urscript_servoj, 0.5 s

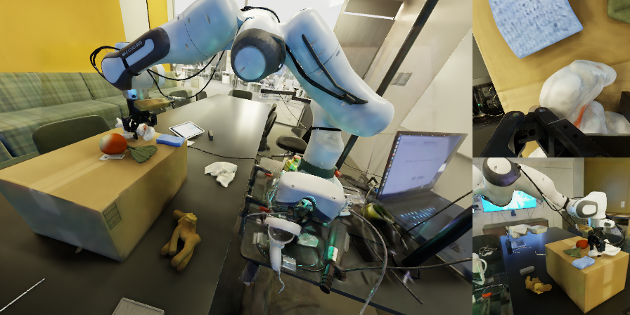R joints 27 56 -34 -72 32 119 -1, 749 50 283, 0 0 -100, 18 98 0, 68. Camera 198 563 625, 17 -84 -52, -95 -28 15
servoj([0.4685, 0.9719, -0.6002, -1.2576, 0.5594, 2.0827, -0.0177])
rq_move(49)

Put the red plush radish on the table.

servoj([0.4927, 0.9020, -0.6382, -1.2490, 0.5294, 2.0082, 0.0154])
rq_move(1)
